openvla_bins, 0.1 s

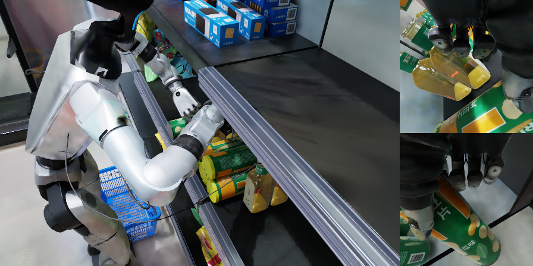R 121 -54 760, 72 41 57, -9 86 -50, 61, tips -12 -56 143, -11 -143 140, 8 -81 91, 21 -85 88, 33 -90 77. L -24 -64 1057, 52 27 81, 41 75 -51, 62, tips -44 77 112, -36 161 108, -15 99 72, 1 101 74, 16 98 65. Camera 710, 0 -78 -63

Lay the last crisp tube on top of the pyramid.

121 131 145 104 117 117 156 128 128 128 128 128 128 128 128 128 128 128 128 128 128 128 129 128 127 128 128 128 255 128 128 128 128 128 128 128 128 128 128 128 128 128 128 128
